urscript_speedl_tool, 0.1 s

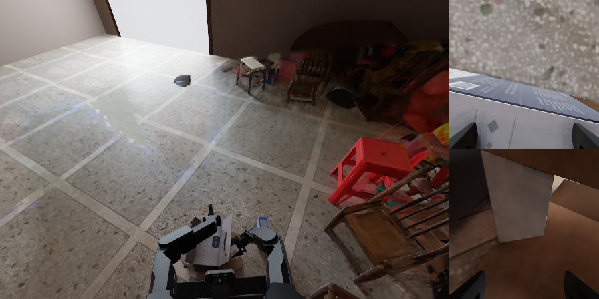R 18 1356 410, -79 39 -47, -51 0 86, 59. L -104 1292 581, -5 93 36, 99 1 12, 69. Camera 1464, -1 71 70, 100 1 0

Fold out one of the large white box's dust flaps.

speedl(in_tool([-0.008, 0.007, 0.024, -0.05, 0.05, 0.00]), a=5) # right
rq_move(103) # right
speedl(in_tool([-0.003, 0.005, -0.007, 0.00, 0.00, 0.00]), a=5) # left
rq_move(77) # left
